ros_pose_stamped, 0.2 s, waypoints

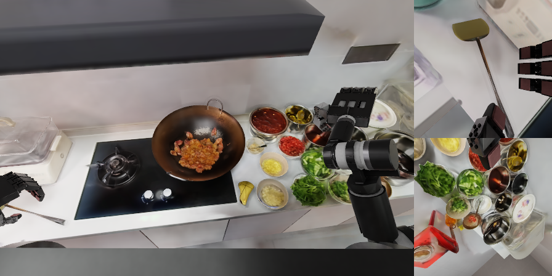R 625 -500 379, 77 12 -63, 13 -99 -3, 117, tips -37 85 166, 69 210 227, 65 238 202, 65 257 170. L 384 766 109, -10 -77 -63, -85 -27 46, 80, tips -25 -97 160, -6 -181 188, -12 -202 162, -13 -221 132. Base. Camera 112 -1 937, 62 0 -79, 0 -100 0
right_pose: {position: {x: 0.6248, y: -0.4998, z: 0.3788}, orientation: {x: -0.900, y: -0.051, z: -0.430, w: 0.043}}
right_gripper: {position: 0.1170}
right_thumb: {thumb_x: -0.0375, thumb_y: 0.0846, thumb_z: 0.1664}
right_index: {index_x: 0.0688, index_y: 0.2104, index_z: 0.2269}
right_middle: {middle_x: 0.0651, middle_y: 0.2382, middle_z: 0.2022}
right_ring: {ring_x: 0.0648, ring_y: 0.2573, ring_z: 0.1698}
left_pose: {position: {x: 0.3836, y: 0.7658, z: 0.1086}, orientation: {x: 0.780, y: -0.457, z: 0.168, w: 0.393}}
left_gripper: {position: 0.0804}
left_thumb: {thumb_x: -0.0250, thumb_y: -0.0967, thumb_z: 0.1598}
left_index: {index_x: -0.0062, index_y: -0.1808, index_z: 0.1876}
left_middle: {middle_x: -0.0125, middle_y: -0.2024, middle_z: 0.1617}
left_ring: {ring_x: -0.0127, ring_y: -0.2208, ring_z: 0.1324}
base: {forward: 0.0000, left: 0.0000, turn_left: 0.000}

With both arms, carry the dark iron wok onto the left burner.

right_pose: {position: {x: 0.6248, y: -0.4998, z: 0.3788}, orientation: {x: -0.901, y: -0.051, z: -0.429, w: 0.043}}
right_thumb: {thumb_x: -0.0373, thumb_y: 0.0846, thumb_z: 0.1668}
right_index: {index_x: 0.0688, index_y: 0.2103, index_z: 0.2269}
right_middle: {middle_x: 0.0649, middle_y: 0.2381, middle_z: 0.2022}
right_ring: {ring_x: 0.0647, ring_y: 0.2573, ring_z: 0.1698}
left_pose: {position: {x: 0.3873, y: 0.7444, z: 0.1186}, orientation: {x: 0.778, y: -0.478, z: 0.141, w: 0.382}}
left_gripper: {position: 0.0797}
left_thumb: {thumb_x: -0.0250, thumb_y: -0.0968, thumb_z: 0.1593}
left_index: {index_x: -0.0068, index_y: -0.1803, index_z: 0.1873}
left_middle: {middle_x: -0.0131, middle_y: -0.2016, middle_z: 0.1611}
left_ring: {ring_x: -0.0135, ring_y: -0.2200, ring_z: 0.1320}
